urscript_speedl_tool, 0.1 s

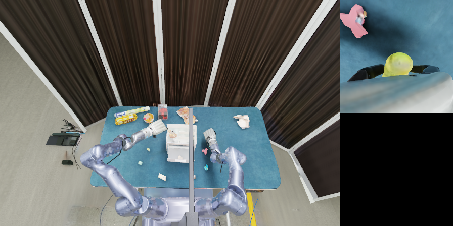R 305 1364 639, 20 98 6, -33 1 94, 41, tips -3 92 117, -15 126 139, -22 85 85, -38 77 76, -54 79 68. L -79 1114 562, 3 100 4, 80 -5 60, 62, tips -5 84 126, 7 134 143, 19 82 84, 31 76 70, 49 80 63. Camera 1411, -1 84 54, 100 1 0

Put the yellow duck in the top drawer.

speedl(in_tool([-0.016, -0.001, -0.038, 0.00, 0.00, 0.00]), a=5) # right
rq_move(255) # right
set_thumb([0.000, 0.000, 0.000]) # right
set_index([0.000, 0.000, 0.000]) # right
set_middle([0.000, 0.000, 0.000]) # right
set_ring([0.000, 0.000, 0.000]) # right
set_little([0.000, 0.000, 0.000]) # right
speedl(in_tool([0.000, 0.000, 0.000, 0.00, 0.00, 0.00]), a=5) # left
rq_move(86) # left
set_thumb([0.000, 0.000, 0.000]) # left
set_index([0.000, 0.000, 0.000]) # left
set_middle([0.000, 0.000, 0.000]) # left
set_ring([0.000, 0.000, 0.000]) # left
set_little([0.000, 0.000, 0.000]) # left
